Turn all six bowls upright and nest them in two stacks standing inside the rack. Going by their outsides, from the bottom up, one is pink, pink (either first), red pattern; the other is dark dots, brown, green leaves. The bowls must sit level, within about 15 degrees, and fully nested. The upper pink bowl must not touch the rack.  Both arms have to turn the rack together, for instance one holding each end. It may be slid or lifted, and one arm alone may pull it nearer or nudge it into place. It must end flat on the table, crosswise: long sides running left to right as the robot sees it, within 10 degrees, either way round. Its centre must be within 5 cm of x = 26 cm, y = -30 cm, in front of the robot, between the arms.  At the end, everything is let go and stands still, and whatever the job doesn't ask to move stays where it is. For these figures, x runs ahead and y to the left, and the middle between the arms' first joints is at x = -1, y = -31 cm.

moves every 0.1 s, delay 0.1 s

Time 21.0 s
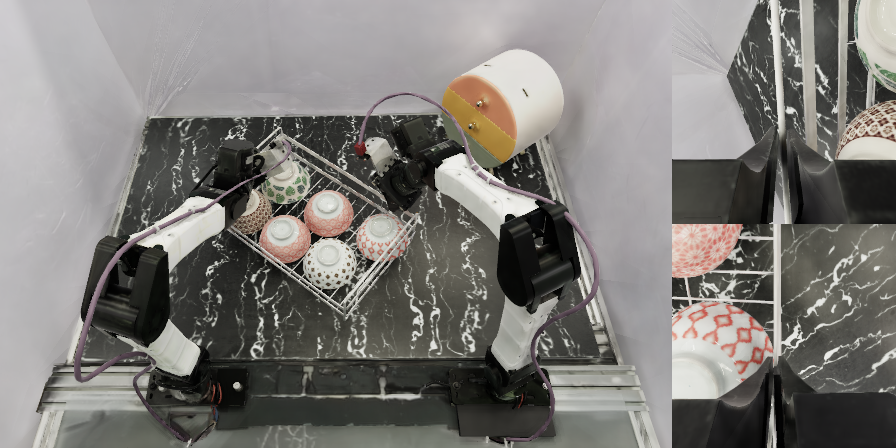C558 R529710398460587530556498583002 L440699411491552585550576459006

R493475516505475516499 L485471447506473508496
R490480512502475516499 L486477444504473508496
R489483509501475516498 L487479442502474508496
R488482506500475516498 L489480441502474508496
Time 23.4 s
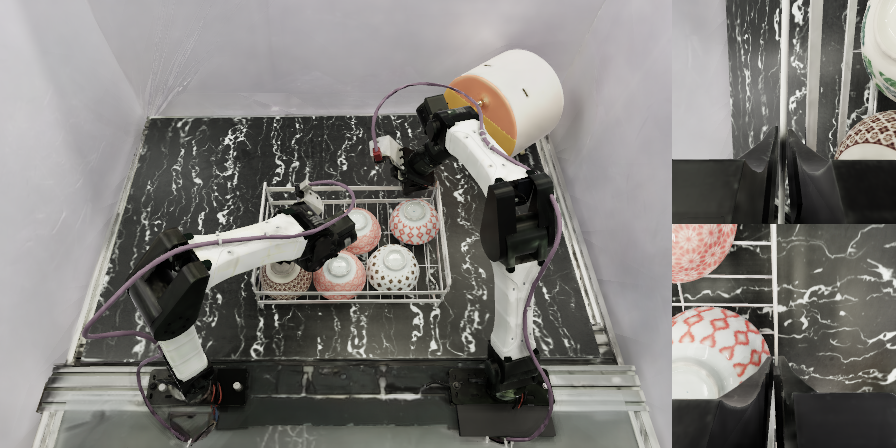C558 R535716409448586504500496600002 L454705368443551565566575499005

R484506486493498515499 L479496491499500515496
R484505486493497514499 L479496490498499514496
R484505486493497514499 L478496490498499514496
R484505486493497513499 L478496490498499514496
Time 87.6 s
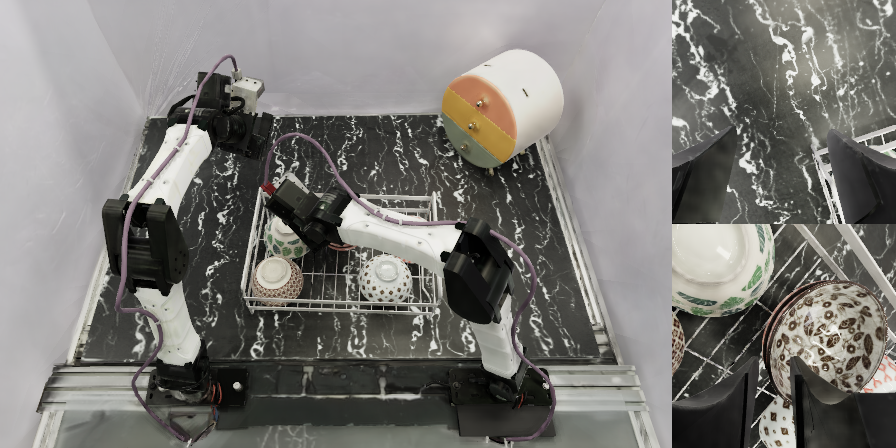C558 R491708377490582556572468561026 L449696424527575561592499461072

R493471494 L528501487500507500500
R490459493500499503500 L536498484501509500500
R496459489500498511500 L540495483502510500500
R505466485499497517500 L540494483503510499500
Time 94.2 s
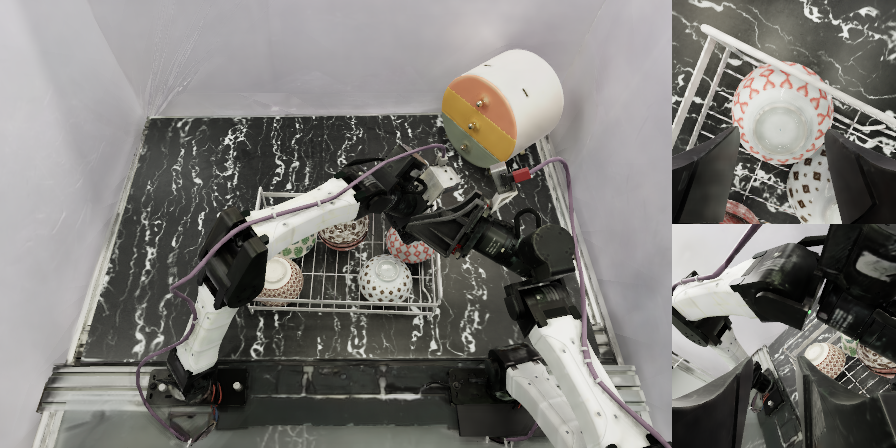C558 R530657353414484548528564572035 L540709379562575523536498407067

L502507503500500496500
L502504504501499496500
L501502504501499496500
L499505504500499497500
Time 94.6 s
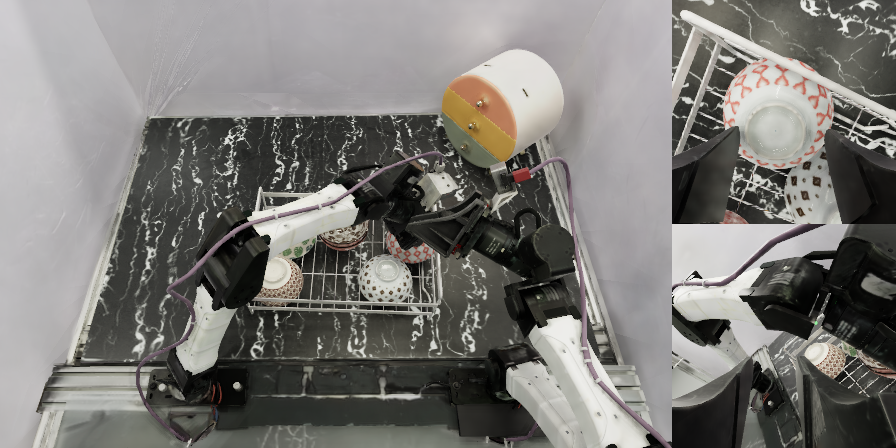C558 R530657353414484548528564572035 L540713379564574522535497406067

L499505504500499497500
L499504504500499497500
L499504503
L499503502
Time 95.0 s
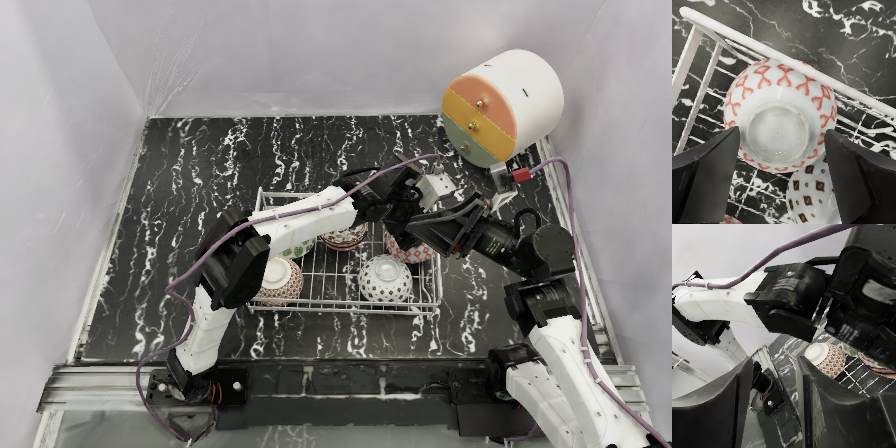C558 R530657353414484548528564572035 L540714379565573523536498407067

L499503501
L499503501
L499503501
L499503501
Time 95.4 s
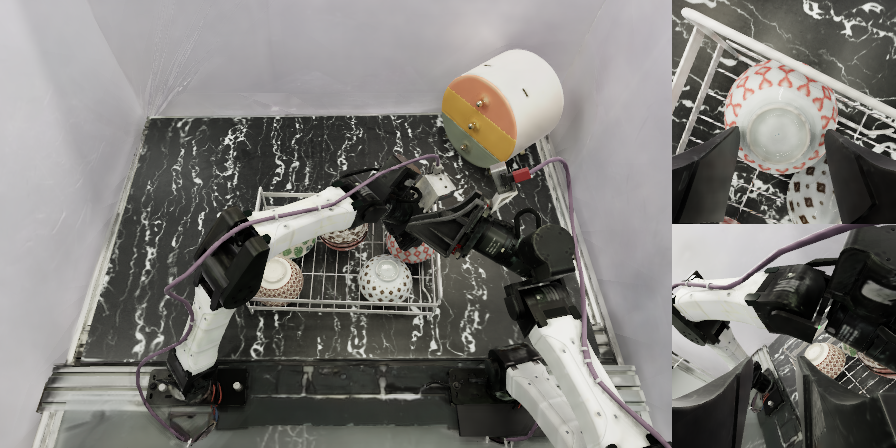C558 R530657353414484548528564572035 L540714380565572523536498407067

L499503501
L499502500
L499502499
L499502499
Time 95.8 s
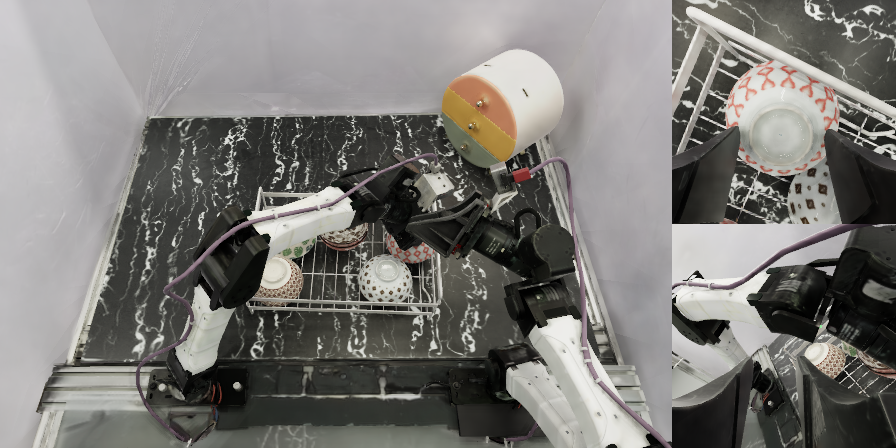C558 R530657353414484548528564572035 L540714380566572523536497407067

L499502499
L499502499
L499502499
L499502499
L499502499
L499502499
L499502499
hold
L499502499
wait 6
L499501499499500501493
L499501499499500501493
L499501499500500501487
L500502499500500501490
L500503499500500501485
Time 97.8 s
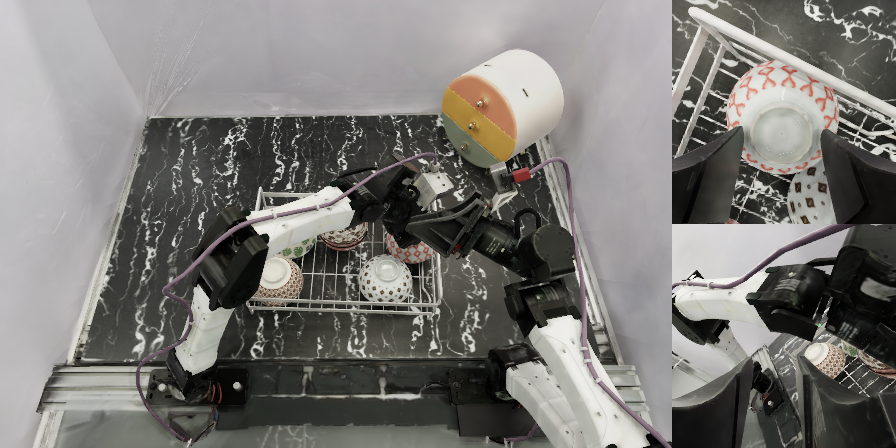C558 R530657353414484548528564572035 L540713380566571523536496407056

L500504500500500501490
L500505500500500501485
L500506500500500502488
L500500500500500502486
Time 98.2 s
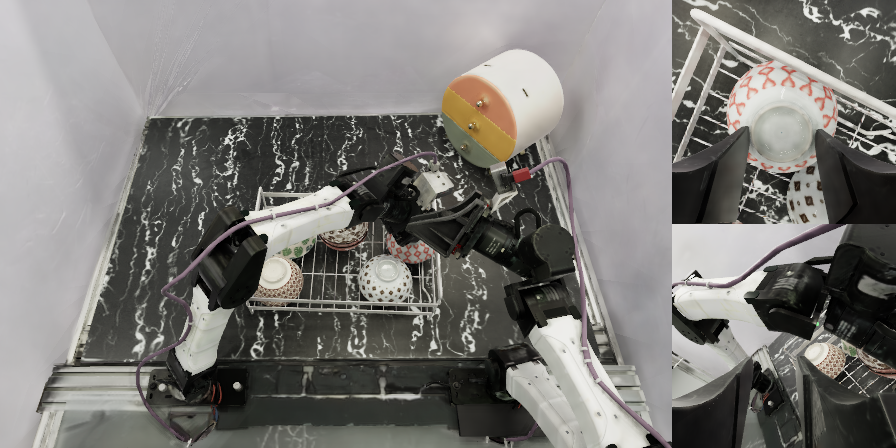C558 R530657353414484548528564572035 L540713380566571523536496407049

L499495501500500502488
L493487504500500502488
L488479507500500502488
L486470509
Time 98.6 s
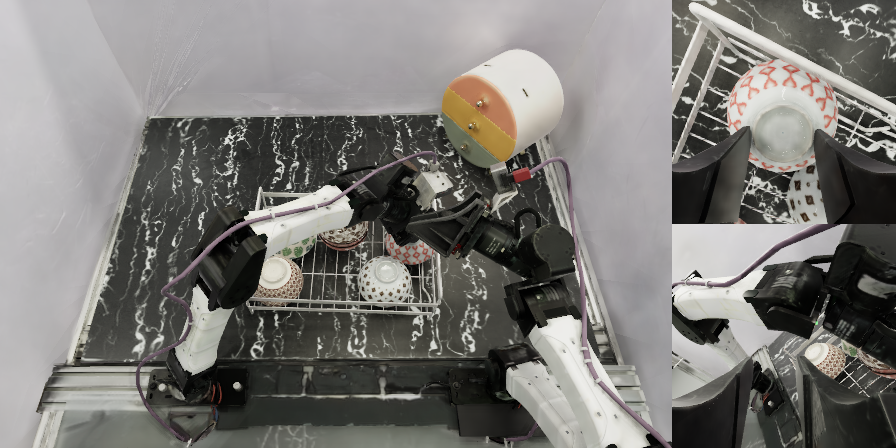C558 R530657353414483548528564572035 L538713379565573521536495407049

L484462513
L488453514503500498490
L497441512505501495490
L507432509507502492490
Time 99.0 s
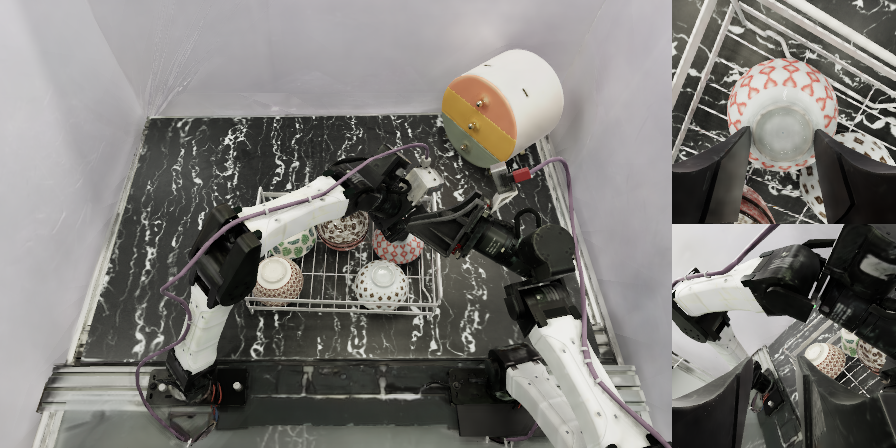C558 R530657353414483548528564572035 L531710380559579519539493408049

L511430507508503491490
L509434506507503492490
L507437505505502492490
L505443507501498487490
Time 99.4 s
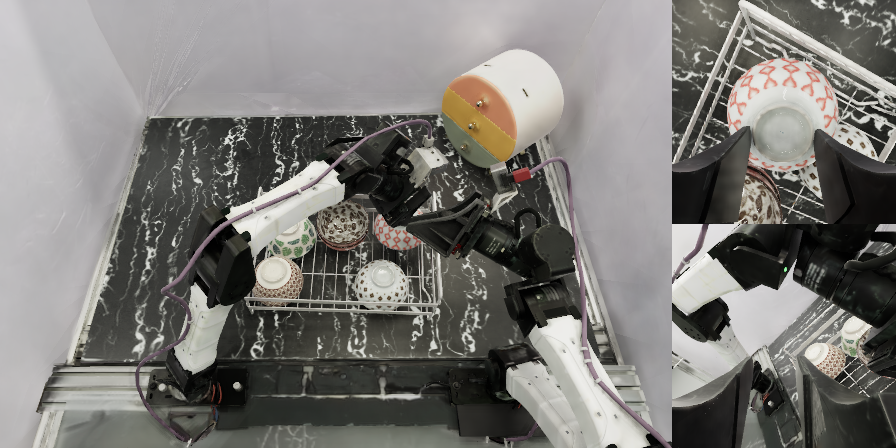C558 R530657353414483548528564572035 L533694381562576521538494408049

L502452508495494483490
L497459509491490479490
L494453511489487475490
L493446509490487472490
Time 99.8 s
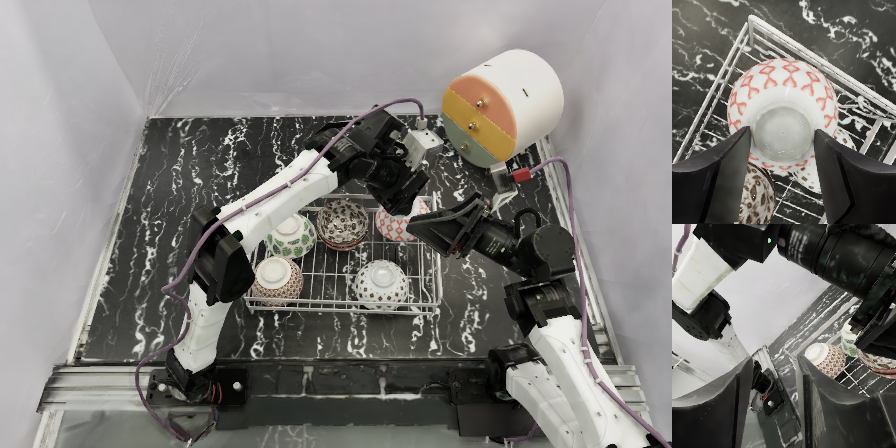C558 R530657353414483548528564572035 L530692382565574518546481413049

L495434508493487469490
L495428508495487466490
L493428508496487466490
L490434508495487466490
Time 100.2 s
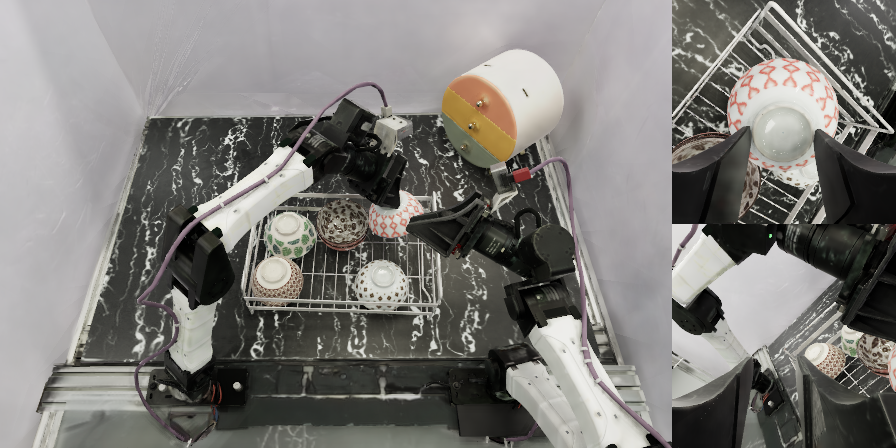C558 R530657353414483548528564572035 L524687383572566519554463425049

L487439509495487466490
L485444508495487467490
L484445507496487467490
L483445507497488467490
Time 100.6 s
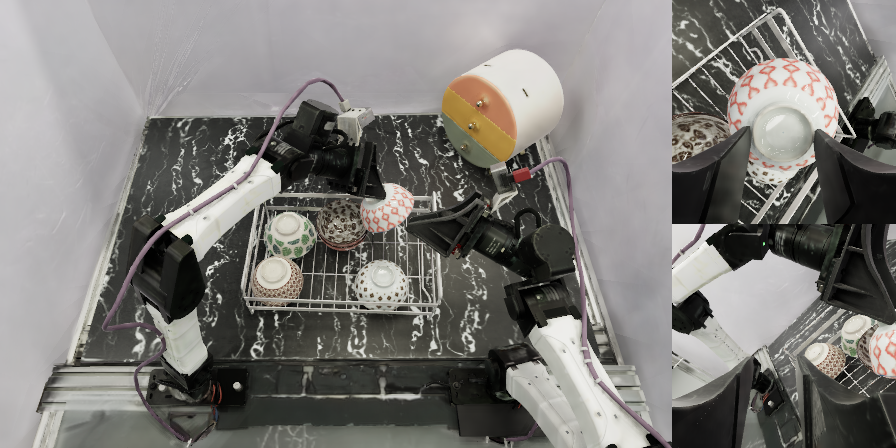C558 R530657353414483548528564572035 L516683383581554525557439445049

L482445507498488466490
L480446507499488467490
L479449506499488467490
R494500505 L479450505499488468490
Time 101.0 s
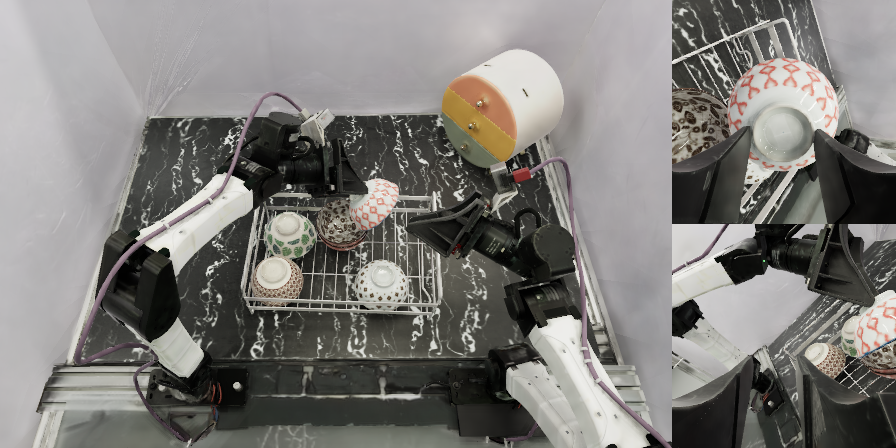C558 R530657353414483548528564572035 L507682383585541533551422465049

R489500510 L478451504500488468490
R481500519 L477451504500488469490
R475500527 L476451504501488469490
R473498531503502500500 L476452503501488470490
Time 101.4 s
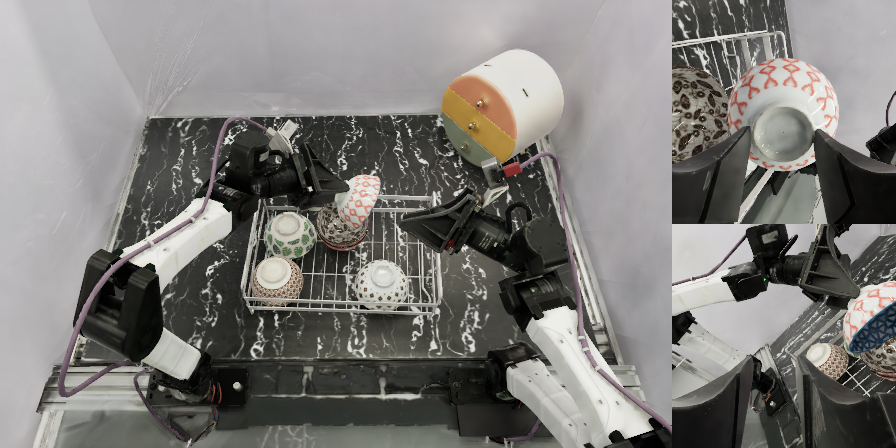C558 R525658356413486547527566570035 L499682383585529543539409485049

R473495532504503500500 L475453502501488470490
R476492530505504501500 L477454501501489472490
R479488524507504502500 L480453501503490474490
R482488520508503502500 L483453501505491477490
